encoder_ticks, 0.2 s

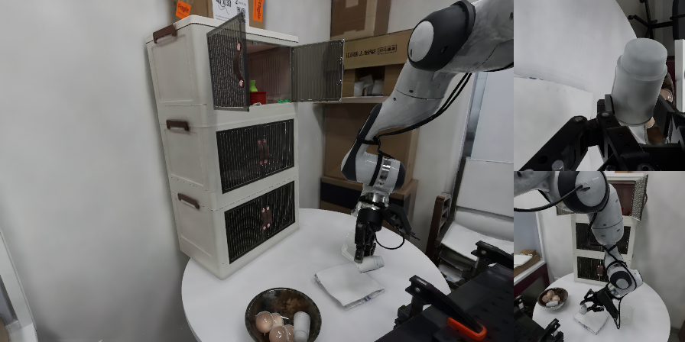R joints -25 66 2 -93 28 110 -62, 438 -57 133, -39 68 -62, -12 63 77, 41. Camera 22 472 612, 86 -43 -29, -46 -88 -5
1764,2794,2072,990,2370,3301,1344,41

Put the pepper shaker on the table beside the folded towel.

1719,2802,2050,987,2457,3274,1485,1
